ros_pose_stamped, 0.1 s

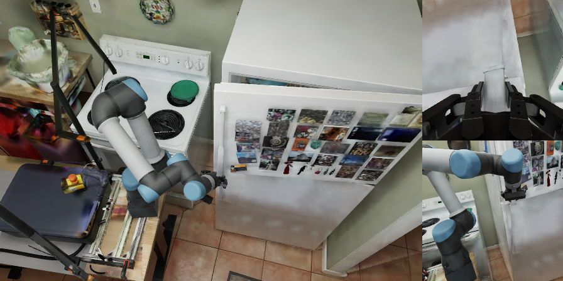R 408 -48 262, 40 59 -70, -83 56 0, 29. Camera 326 -713 1481, 4 58 -81, 100 -6 0
pose: {position: {x: 0.4083, y: -0.0481, z: 0.2616}, orientation: {x: -0.432, y: 0.815, z: 0.181, w: 0.339}}
gripper: {position: 0.0295}

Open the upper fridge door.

pose: {position: {x: 0.4064, y: -0.0699, z: 0.2616}, orientation: {x: -0.444, y: 0.809, z: 0.186, w: 0.337}}
gripper: {position: 0.0196}
